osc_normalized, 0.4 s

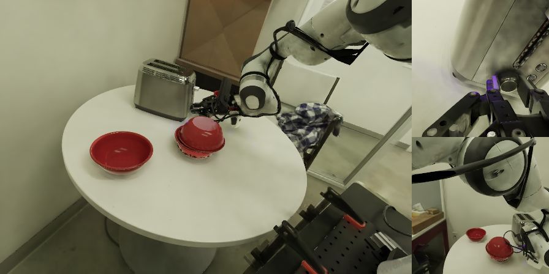R 782 -103 49, 76 48 -43, 64 -66 39, 27. Camera 174 413 455, 57 -60 -56, -59 -78 23

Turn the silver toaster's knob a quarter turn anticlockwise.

[0.002, -0.001, 0.001, 0.000, 0.007, 0.001, 0.01]
